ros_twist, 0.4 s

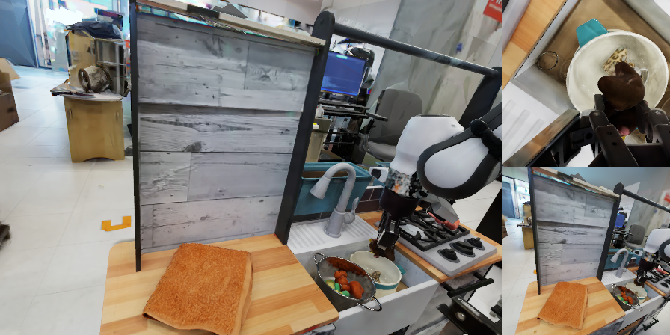R 595 -74 132, -2 -1 -100, -66 75 1, 33. Camera 261 481 514, 84 -38 -38, -35 -92 15

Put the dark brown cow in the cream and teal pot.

twist: {linear: {x: 0.000, y: 0.003, z: -0.059}, angular: {x: 0.00, y: -0.01, z: -0.03}}
gripper: {position: 0.000}
